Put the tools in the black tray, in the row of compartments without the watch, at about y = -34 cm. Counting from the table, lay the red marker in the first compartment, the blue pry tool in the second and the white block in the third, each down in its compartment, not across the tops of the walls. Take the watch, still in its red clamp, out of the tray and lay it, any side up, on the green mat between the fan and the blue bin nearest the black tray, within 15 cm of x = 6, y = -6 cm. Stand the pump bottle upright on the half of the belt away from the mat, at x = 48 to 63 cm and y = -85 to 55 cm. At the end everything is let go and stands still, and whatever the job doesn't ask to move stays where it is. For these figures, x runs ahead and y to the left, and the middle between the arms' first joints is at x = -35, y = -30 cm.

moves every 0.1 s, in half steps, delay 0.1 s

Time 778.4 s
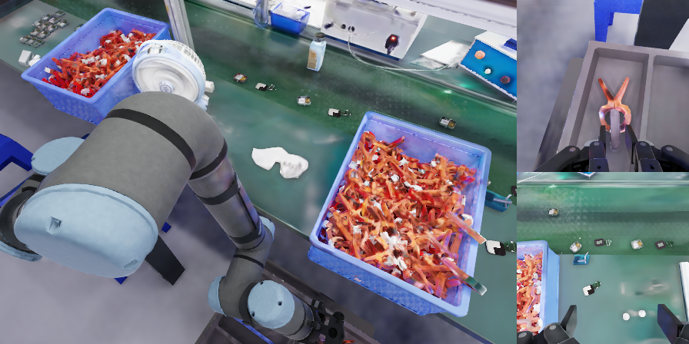C556 R659574285525589539585499447087 L544707263547587489465507406025

L500508500
L502508499
L502506499
L502504499
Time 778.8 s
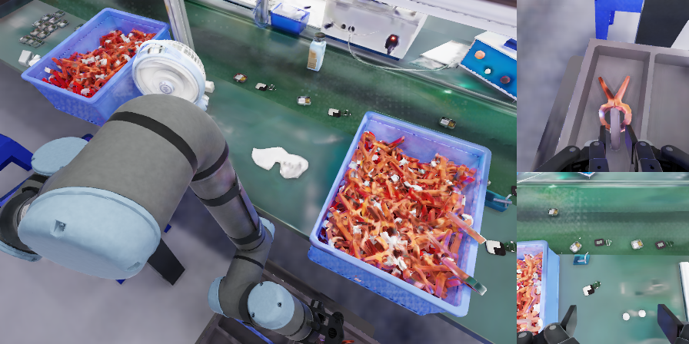C556 R659574285525589539585499447087 L544708263547587489466507406025

hold
hold
hold
hold
L500500500500498500474
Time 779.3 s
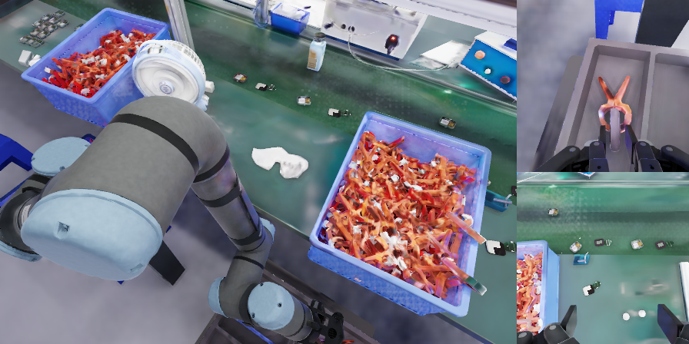C556 R659574285525589539585499447087 L544709263548587489466507406025

L500500500500498500474
L500500500500500500474
hold
L500500500500500500483
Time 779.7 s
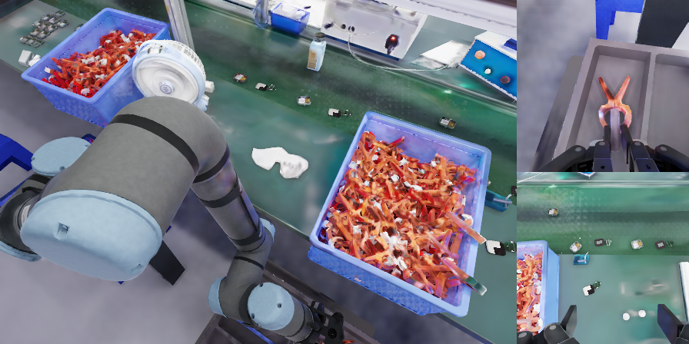C556 R659574285525589539585499447087 L544709263548587489467507406012

L500500500500500500488
L500500500500500500488
L500500500500500500488
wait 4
L498474501
L498448501
L471416513
L444392527
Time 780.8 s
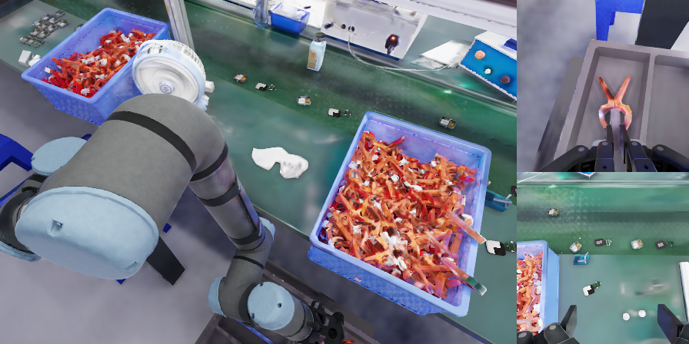C556 R659574285525589539585499447087 L544707263548587489466507406012

L411384543
L386382556
L370384564
L397412550
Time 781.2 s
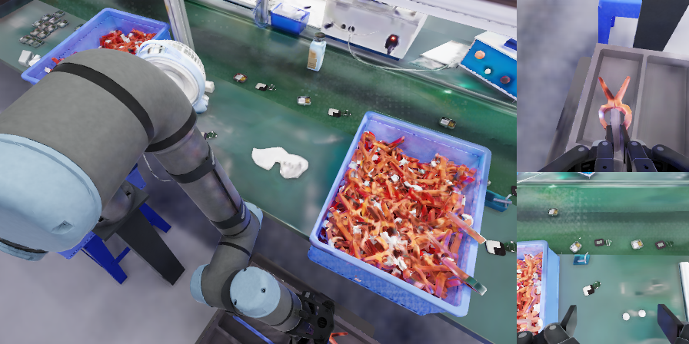C556 R659574285525589539585499447087 L533692268547587489466507406012

L393412552
L388410555
L377402559
L364394565
